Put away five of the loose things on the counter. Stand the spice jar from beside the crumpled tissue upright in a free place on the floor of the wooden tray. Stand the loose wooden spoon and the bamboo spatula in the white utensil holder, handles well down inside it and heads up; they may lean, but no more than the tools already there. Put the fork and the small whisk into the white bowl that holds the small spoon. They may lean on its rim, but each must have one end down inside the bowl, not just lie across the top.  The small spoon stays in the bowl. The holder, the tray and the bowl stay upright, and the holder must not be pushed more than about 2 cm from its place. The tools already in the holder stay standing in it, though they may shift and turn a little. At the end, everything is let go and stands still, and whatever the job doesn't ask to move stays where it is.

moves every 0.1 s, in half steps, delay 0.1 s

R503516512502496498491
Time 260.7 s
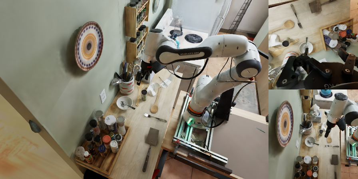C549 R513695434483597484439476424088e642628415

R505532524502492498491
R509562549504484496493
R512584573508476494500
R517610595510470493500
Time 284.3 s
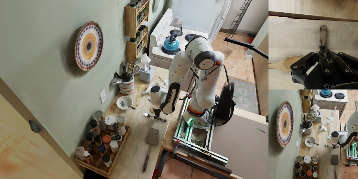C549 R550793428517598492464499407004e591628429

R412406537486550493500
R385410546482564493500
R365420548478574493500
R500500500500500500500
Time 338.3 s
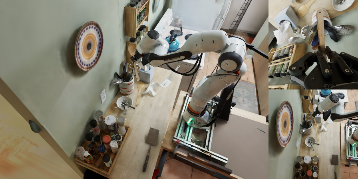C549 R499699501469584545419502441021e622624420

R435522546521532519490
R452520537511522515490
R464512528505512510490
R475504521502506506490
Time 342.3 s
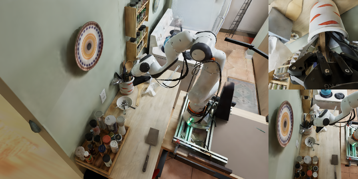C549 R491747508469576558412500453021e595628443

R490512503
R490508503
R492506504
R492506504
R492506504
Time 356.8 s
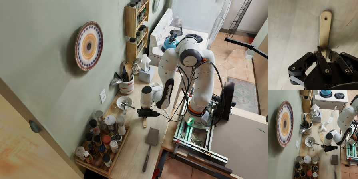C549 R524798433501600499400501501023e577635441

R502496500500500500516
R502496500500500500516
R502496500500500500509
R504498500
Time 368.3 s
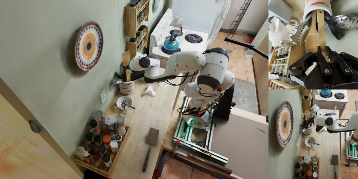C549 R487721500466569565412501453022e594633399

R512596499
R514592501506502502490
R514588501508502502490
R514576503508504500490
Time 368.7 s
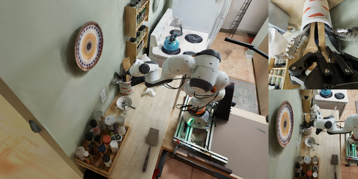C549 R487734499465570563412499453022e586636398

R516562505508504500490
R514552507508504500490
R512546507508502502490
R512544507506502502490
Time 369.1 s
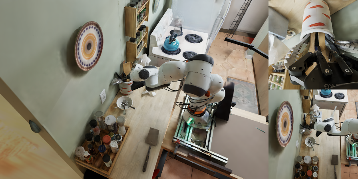C549 R487743498466569564412500453022e579641396

R512546507506504502490
R512544509506504502490
R512544509506504504490
R510530509506504504490
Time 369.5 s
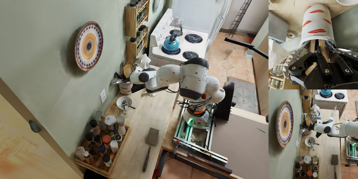C549 R487750497466569564412501453022e575645394

R510518509506504504490
R509508511506504504490
R509504511504502504490
R509502511504502504490
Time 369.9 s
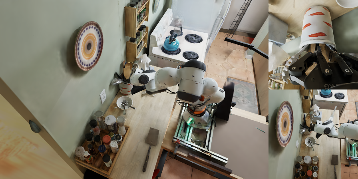C549 R487751497466569565412501453022e572647393

R510502509
R510504509
R506502504
R504502504
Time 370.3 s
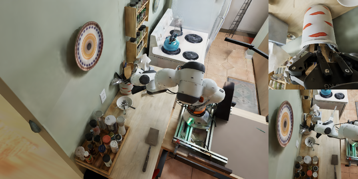C549 R488752498466568565411500454022e571649391

hold
hold
hold
hold
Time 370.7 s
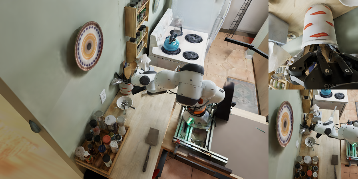C549 R489752499466567566411501454022e571650390

hold
R500498500500500500528
R500498500500500500528
R500498498500500500528
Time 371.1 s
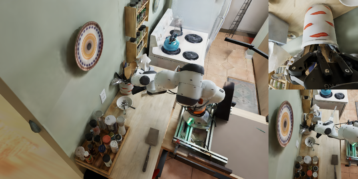C549 R489752499466567566411500454030e571650390

R500498498500500500520
R500498498500500500510
hold
hold
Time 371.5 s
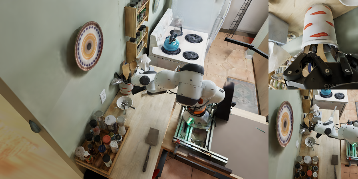C549 R489752499466567566411500454050e571650390

hold
hold
hold
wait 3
R509498484
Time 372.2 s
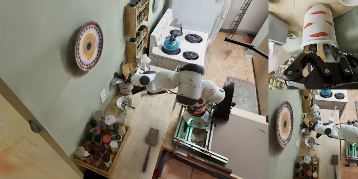C549 R488752499466567566411500454049e572650390

R516494471
R527490453
R535490442
R546478429
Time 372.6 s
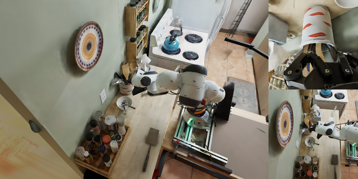C549 R490750493464566566412500452049e577649386

R553466421
R553450421496504498500
R552444425496504498500
R545456440494504496500
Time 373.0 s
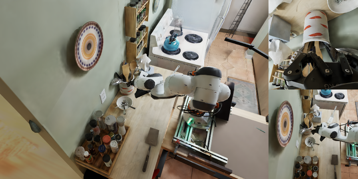C549 R495740482464564568412500453049e592646379

R539470456492502494500
R529492478494502494500
R520506493494500492500
R516514503494500492500
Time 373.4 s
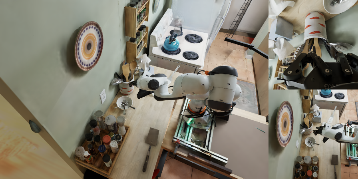C549 R499735476464565567411498454049e604643377

R512516505494500492500
R510516503496500492500
R508516500496500494500
R506512500496500494500
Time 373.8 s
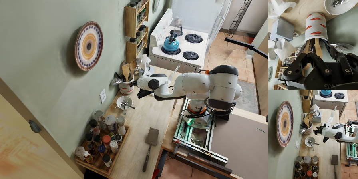C549 R500736477465566567411500454049e604642378

R504508500
R500504500
hold
R496496500
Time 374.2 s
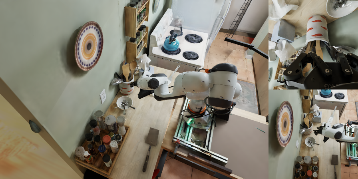C549 R500737476467568566411501454049e604641379

R496494500
R496494500
R496496500
R498496500
hold
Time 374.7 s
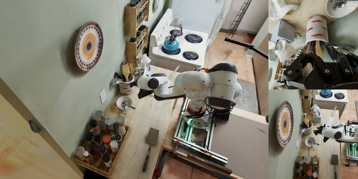C549 R500737476466567566411501454049e604641380

hold
hold
hold
hold
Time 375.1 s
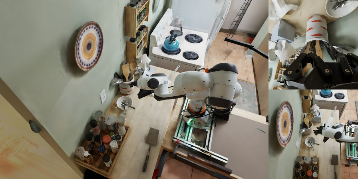C549 R500737476466567566411501454049e604641380

hold
hold
hold
hold
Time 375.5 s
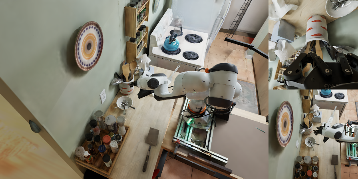C549 R500737476466567566411501454049e604641380

hold
hold
hold
hold
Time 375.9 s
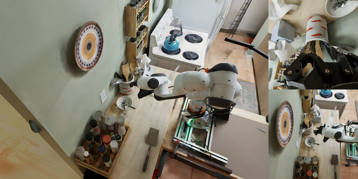C549 R500737476466567566411501454049e604641380

done
